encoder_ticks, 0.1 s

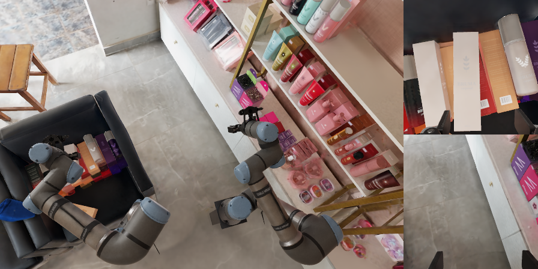R joints -71 -53 -112 -77 81 16, 375 -365 415, 49 0 -87, 0 -100 0, 88. L joints -46 -77 -111 -73 82 40, 428 483 271, 20 0 -98, 6 -100 1, 75. Camera -45 82 1520, 34 -21 -92, -26 -96 12
1238,1446,770,1174,2964,2232,88,1523,1170,781,1215,2983,2503,75

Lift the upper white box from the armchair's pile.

1238,1446,770,1174,2964,2232,88,1520,1118,790,1238,3006,2497,76
